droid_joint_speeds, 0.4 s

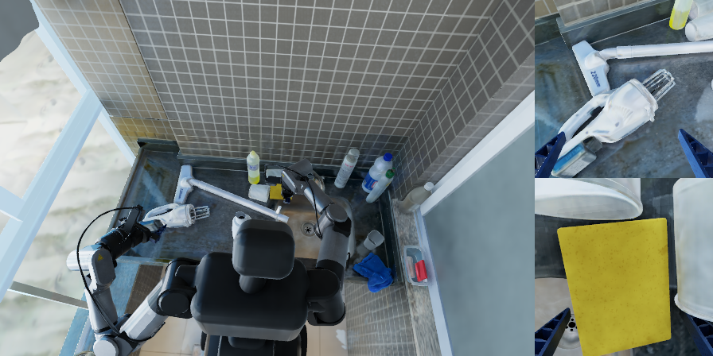R joints -77 -31 57 -52 112 -74 39, 539 -103 205, 18 11 -98, 98 -5 18, 101. L joints 34 41 71 -129 -73 -81 -56, 243 421 418, 76 -28 -59, -37 -93 -4, 101. Camera -152 -47 1468, 52 3 -86, 8 -100 1

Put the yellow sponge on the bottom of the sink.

[0.01, 0.03, 0.01, 0.05, 0.00, 0.04, -0.02, 0.31, 0.00, 0.00, 0.00, 0.00, 0.00, 0.00, 0.00, 0.00]
